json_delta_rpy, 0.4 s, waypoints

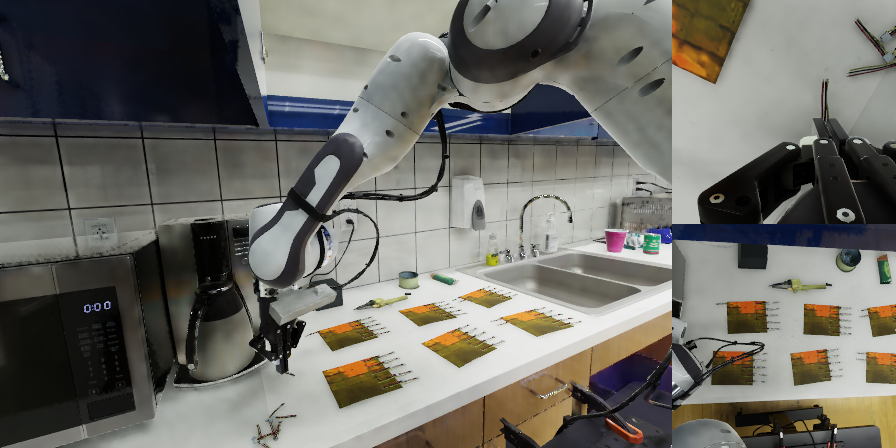R 497 396 53, -1 1 -100, -40 92 2, 5. Camera -46 487 424, 91 -39 -13, -40 -91 -5

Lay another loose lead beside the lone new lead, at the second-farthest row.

{"arm": {"position": {"x": 74.3, "y": -52.1, "z": -4.2}, "rotation": {"roll": -0.7, "pitch": 0.0, "yaw": 30.0}, "grip": 0.00}}
